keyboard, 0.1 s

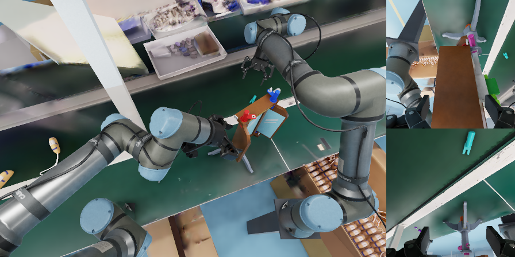R 270 825 683, -29 76 -58, 90 1 -44, 88. L 130 660 302, 67 72 18, -26 0 97, 88. Camera 1008, -2 89 46, 100 2 0

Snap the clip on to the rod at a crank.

R> d9 f19 w10 e1
